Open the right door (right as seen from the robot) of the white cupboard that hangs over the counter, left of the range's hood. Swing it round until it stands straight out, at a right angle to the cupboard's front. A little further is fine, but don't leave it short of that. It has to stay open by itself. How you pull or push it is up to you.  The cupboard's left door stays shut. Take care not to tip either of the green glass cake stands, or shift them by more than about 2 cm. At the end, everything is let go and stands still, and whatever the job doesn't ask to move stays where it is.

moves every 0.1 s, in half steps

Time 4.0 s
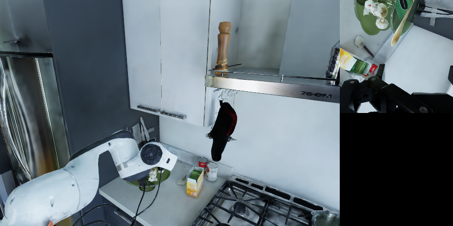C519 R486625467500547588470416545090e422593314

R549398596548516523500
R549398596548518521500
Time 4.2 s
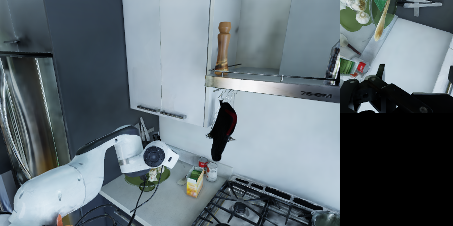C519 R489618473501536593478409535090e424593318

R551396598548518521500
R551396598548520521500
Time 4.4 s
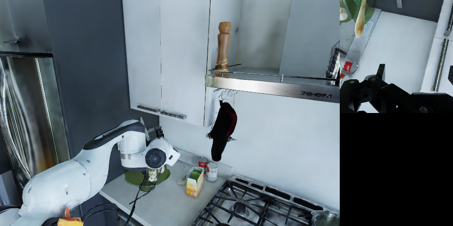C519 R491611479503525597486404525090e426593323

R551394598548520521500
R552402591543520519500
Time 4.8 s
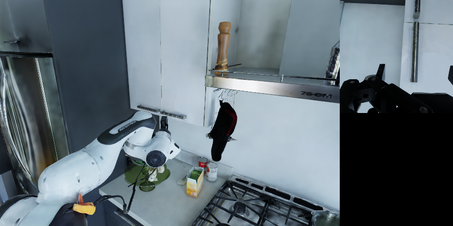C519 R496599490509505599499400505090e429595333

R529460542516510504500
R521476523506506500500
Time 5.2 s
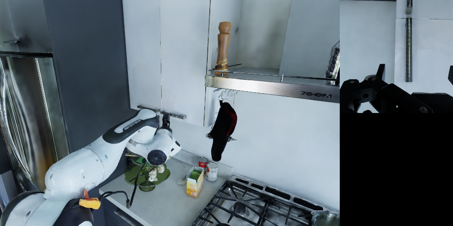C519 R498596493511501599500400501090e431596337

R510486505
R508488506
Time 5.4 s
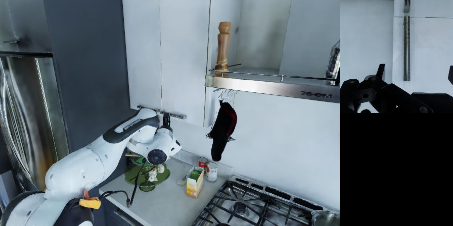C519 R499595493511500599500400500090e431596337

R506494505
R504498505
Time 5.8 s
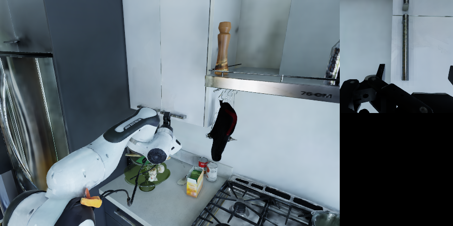C519 R499595494512500599500400500090e431596338

hold
hold
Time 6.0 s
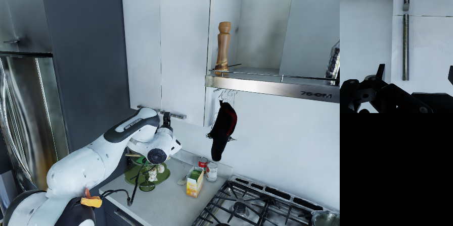C519 R499595494512500599500400500090e431596338

hold
R502500527500500500474
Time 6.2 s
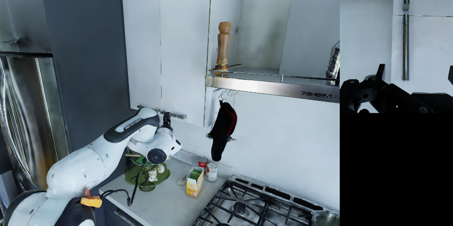C519 R499595494512500599500400500089e431596338

R504500557500500500474
R508502585500500500477
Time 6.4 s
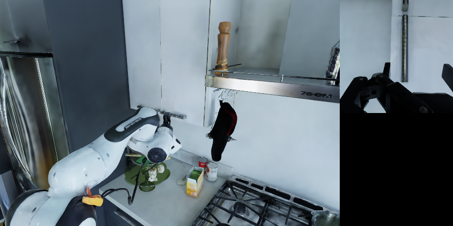C519 R499594497512499599499400499072e432597341

R509506581500502500488
R514508590499502502472
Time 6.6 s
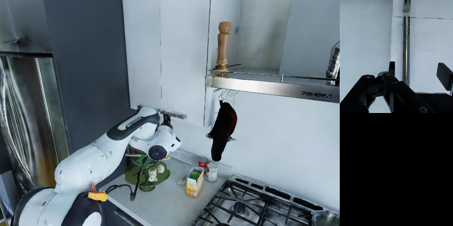C519 R500595502512499599498400499063e433599346

R515504594499502504474
R514498598501500504477
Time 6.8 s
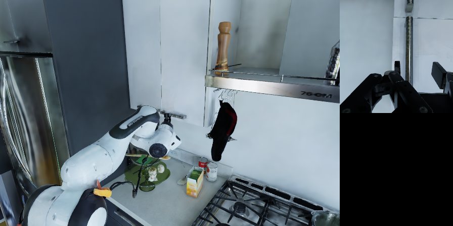C519 R500596508512499599499400499046e434601351

R514498583501500502488
R514498577
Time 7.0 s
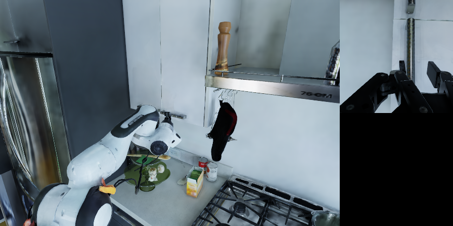C519 R500596514512499599498400499038e435604357

R516498568
R514496561
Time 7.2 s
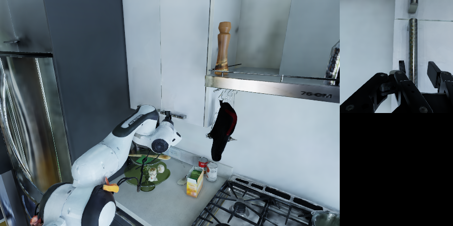C519 R501596518512499599498400499039e436607361

R513496552
R511496545
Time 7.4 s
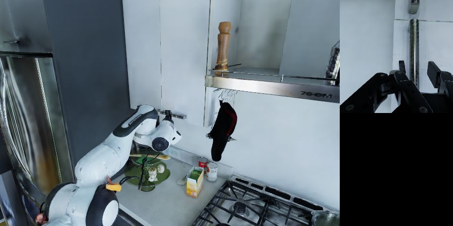C519 R501596522512499599498400499039e437610365

R511496538
R511496532
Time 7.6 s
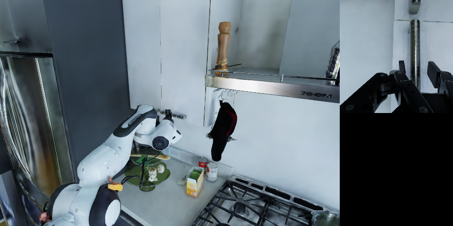C519 R501596524512499599498400499039e438612367

R512496528
R512498526
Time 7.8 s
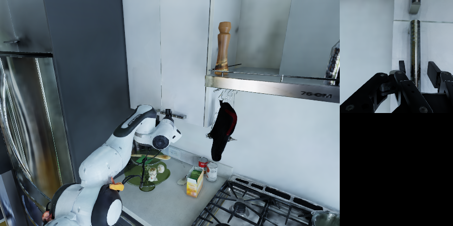C519 R501596526512499599498400499039e438613369

R512500526
R512500519
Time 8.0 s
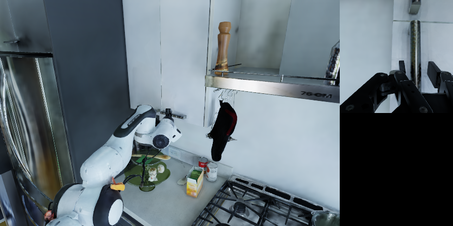C519 R501596528512499599498400499039e438615371

R510500514
R510500507
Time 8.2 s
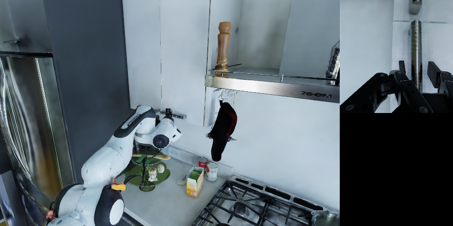C519 R501596528512498599498400499039e439616372

R510500505
R509500504
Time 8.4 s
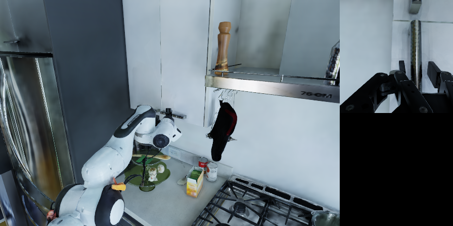C519 R502596529512499599498400499039e439616372

R509502502
R506502500
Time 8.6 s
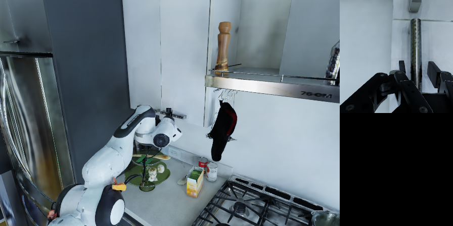C519 R502596529512499599499400499039e439617372

R504502501
hold
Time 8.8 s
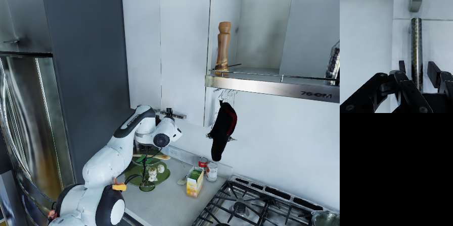C519 R502596529512499599499400499039e439617373

hold
hold
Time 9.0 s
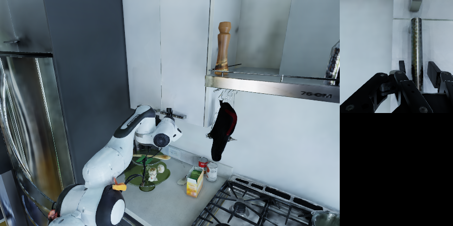C519 R503596529512499599499400499039e439617373

hold
R500500500500500500461
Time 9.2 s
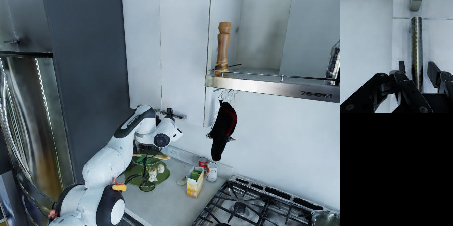C519 R503596529512499599499400499037e439617373

R499500502500500500461
R499500502500500500465
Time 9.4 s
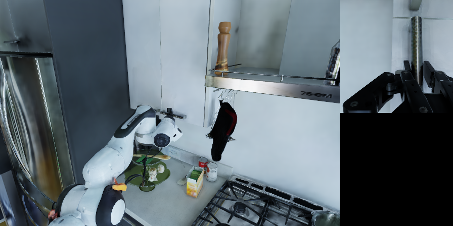C519 R503596529512499599499400499021e439617373

R499500502500500500475
R490500486501498502483
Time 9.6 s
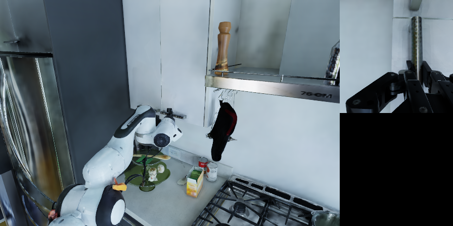C519 R503596529512499599499400499017e439617373

R477502465499496502483
R465502437499492502483
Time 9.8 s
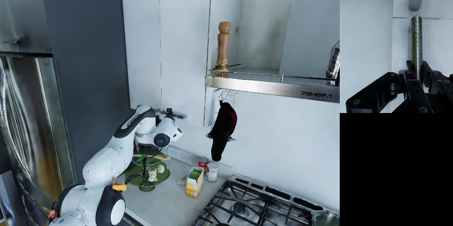C519 R503596529512499599499400499017e439617373

R455502411499486502490
R455502409498486501490
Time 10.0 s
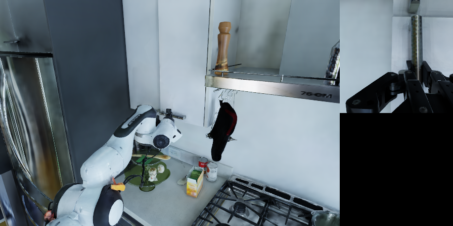C519 R501596526511499599500400499017e438613369

R454502393498484501490
R457502379498482501490
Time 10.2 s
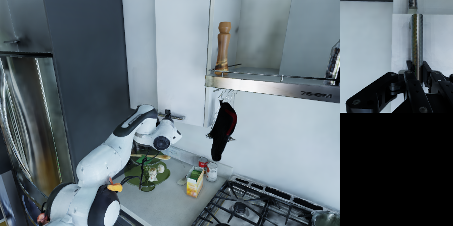C519 R499596521508500600501400500017e437609363

R457502373500482500490
R464502363500482500490
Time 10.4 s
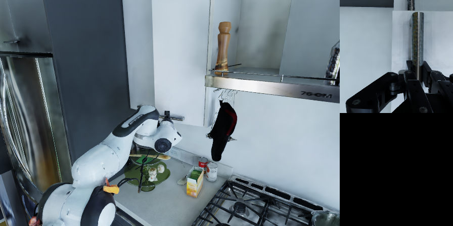C519 R498596515504500600501400500017e436605357

R473500356500482500490
R479500356500482500490
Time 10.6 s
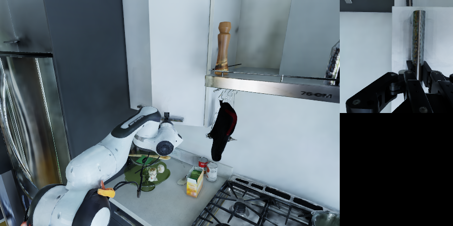C519 R497596509500501600501400501017e435601350

R491500355502482499490
R499500354501484498490
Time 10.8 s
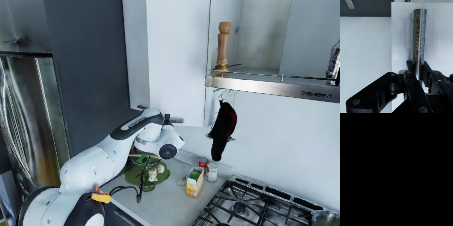C519 R496596503497501600502400501017e434599345

R506500357501484498490
R517500360501484498490
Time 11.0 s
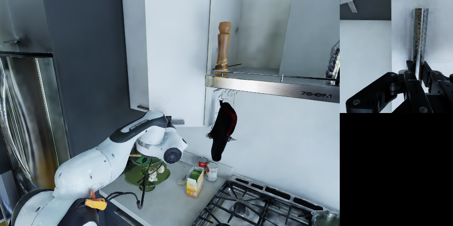C519 R498596494492501600501400501017e433596338

R527500363503484497490
R533500370504484499490
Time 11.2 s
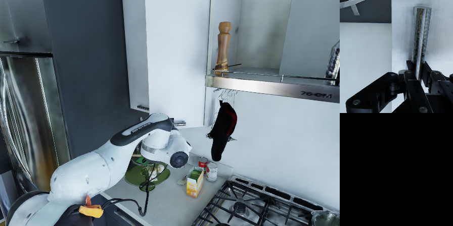C519 R500596487488501599500400501017e433595333

R543500375502486499490
R551500383502486501490
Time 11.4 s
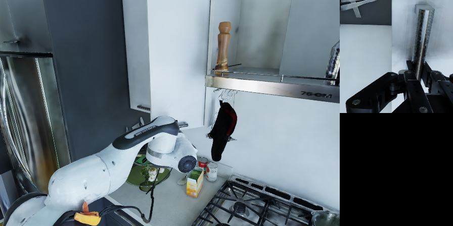C519 R504596480484501599500400501017e433595330

R554500391502486501490
R562500399502486501490
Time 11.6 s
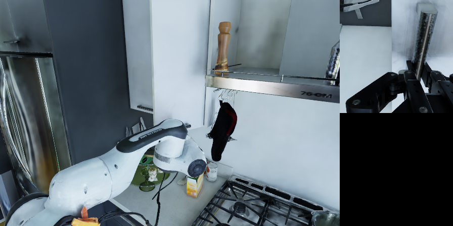C519 R508596473481501598499400501017e434595329

R562500411502486501490
R555500426503486503490
